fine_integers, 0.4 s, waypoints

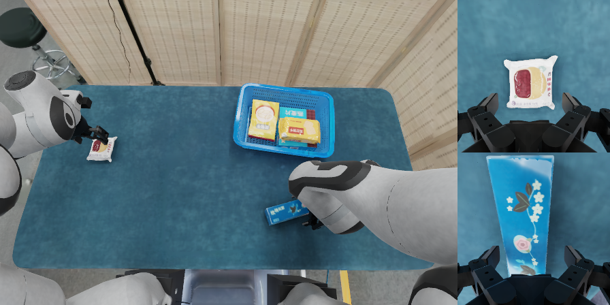R 290 -235 39, -9 26 -96, -94 -33 0, 85. L 475 491 84, 0 0 -100, 2 -100 0, 85. Camera 135 -1 866, 39 2 -92, 6 -100 1
28989,-23522,3949,-24152,17127,3378,8469,47468,49098,8371,31394,256,-23,8471

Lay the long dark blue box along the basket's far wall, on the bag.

29532,-23107,3191,-24279,17104,3203,4663,47468,49098,8371,31392,239,-54,8491
